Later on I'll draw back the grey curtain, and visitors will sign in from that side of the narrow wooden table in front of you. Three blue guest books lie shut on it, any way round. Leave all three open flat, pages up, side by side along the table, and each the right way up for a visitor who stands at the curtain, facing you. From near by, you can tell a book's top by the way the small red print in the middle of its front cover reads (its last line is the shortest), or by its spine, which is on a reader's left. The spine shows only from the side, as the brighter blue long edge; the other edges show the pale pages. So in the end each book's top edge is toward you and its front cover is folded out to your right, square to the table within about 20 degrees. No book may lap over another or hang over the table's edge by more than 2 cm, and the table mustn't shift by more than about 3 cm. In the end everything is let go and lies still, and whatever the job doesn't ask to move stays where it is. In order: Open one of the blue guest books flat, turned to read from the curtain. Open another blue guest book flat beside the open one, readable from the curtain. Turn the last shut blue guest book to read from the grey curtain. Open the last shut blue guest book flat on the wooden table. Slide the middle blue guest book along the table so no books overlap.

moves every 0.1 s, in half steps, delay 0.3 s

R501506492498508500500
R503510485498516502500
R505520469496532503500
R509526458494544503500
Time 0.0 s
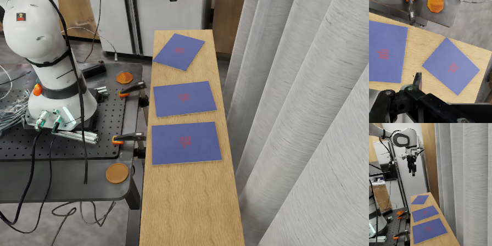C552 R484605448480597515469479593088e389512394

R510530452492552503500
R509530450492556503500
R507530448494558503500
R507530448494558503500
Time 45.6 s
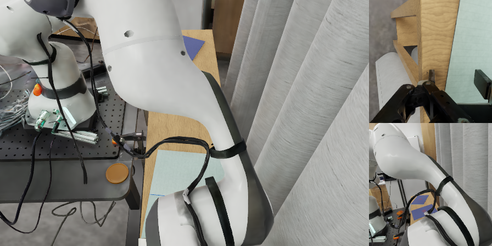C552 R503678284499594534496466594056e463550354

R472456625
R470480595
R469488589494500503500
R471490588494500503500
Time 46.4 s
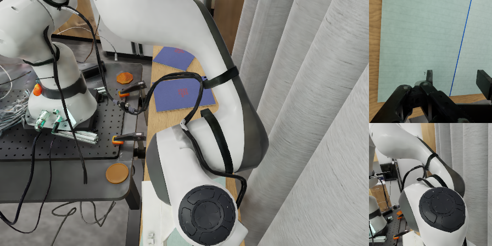C552 R504665309498593537493463593061e457533368

R479486599492500501500
R480486581494502501500
R479486585494500501500
R479486587494500501500
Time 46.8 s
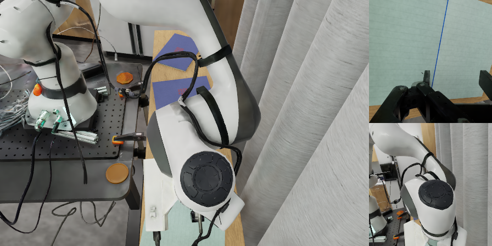C552 R503665321497593537492463593067e453528374

R479488597494500501500
R482488580492500501500
R480488583492500499505
R481488587492500499505
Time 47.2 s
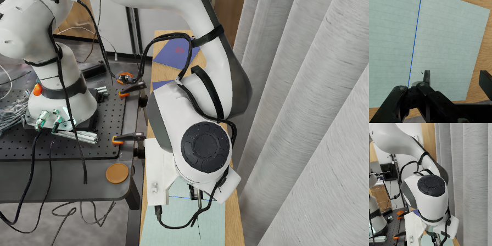C552 R502664333496593537491463592067e449524378

R479490597494500499500
R480490579494500499500
R480490581494500499500
R480490583494500499500
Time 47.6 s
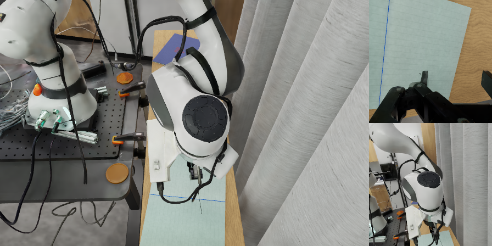C552 R502664345496593536490463592072e445520382

R480490593494500499500
R481490577494500499500
R482490580494500499506
R482492582494500499506
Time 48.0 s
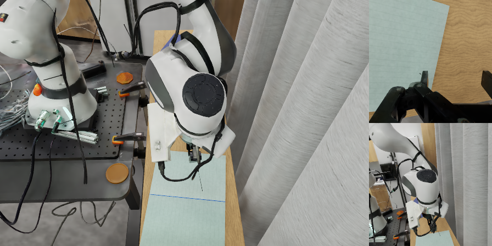C552 R501663357495593537488463592072e440518385

R482492593494500499500
R483494574493500497500
R484492578493502497500
R482492582495502497500
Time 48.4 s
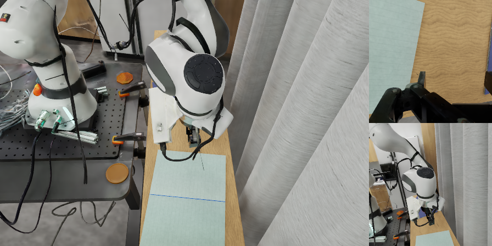C552 R501663368494593536487463592079e436516388

R484492594495502497500
R486494578495502497500
R486494580495502497506
R484494582495502497506
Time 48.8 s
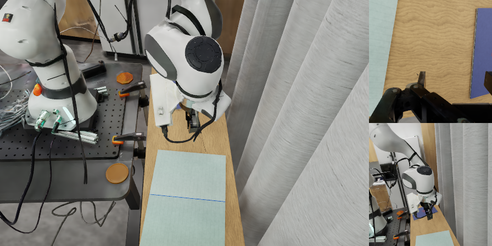C552 R500663380493593536485464592078e433514390

R485494586495502497500
R485494574495502497500
R485494566495504497500
R486496555495504495500
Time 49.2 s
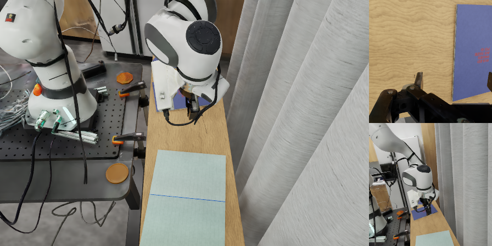C552 R500663392492593535484464592085e431513393

R486496547497504494500
R485496541497504496500
R486496535495504497500
R487496529495504497500
